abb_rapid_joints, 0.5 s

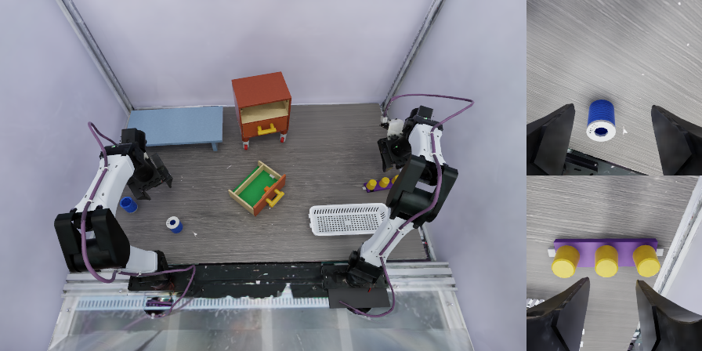R joints -26 108 87 -54 -7 -36, 352 -469 103, 29 0 -96, 20 -98 6, 41. L joints 7 82 63 -56 -5 -28, 264 332 119, 24 11 -96, 57 -82 5, 72. Camera -164 -24 929, 51 0 -86, -1 -100 -1
T_ROB_R: MoveAbsJ [-26.1,107.6,87.3,-54.3,-7.2,-36.0], vmax, fine, tool0;
T_ROB_R: g_MoveTo 40.7;
T_ROB_L: MoveAbsJ [6.5,81.8,62.9,-56.3,-4.9,-27.8], vmax, fine, tool0;
T_ROB_L: g_MoveTo 71.5;

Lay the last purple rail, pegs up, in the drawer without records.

T_ROB_R: MoveAbsJ [-26.9,110.0,90.6,-63.1,-5.6,-36.0], vmax, fine, tool0;
T_ROB_R: g_MoveTo 40.2;
T_ROB_L: MoveAbsJ [22.7,76.1,55.3,-42.7,-4.3,-8.2], vmax, fine, tool0;
T_ROB_L: g_MoveTo 72.0;
